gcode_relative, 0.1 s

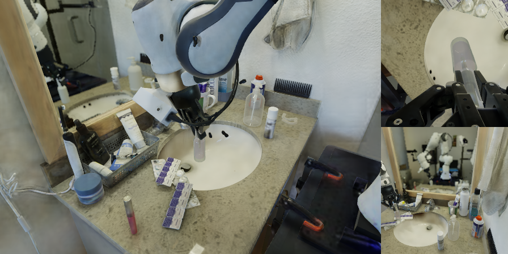R 453 138 165, -9 -32 -94, 97 -26 0, 21. Camera 127 571 511, 54 -66 -52, -78 -63 -1

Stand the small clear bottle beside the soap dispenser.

G91 G1 X-2.9 Y-14.0 Z2.0 A-0.1 B-0.2 C-0.4 S0.4
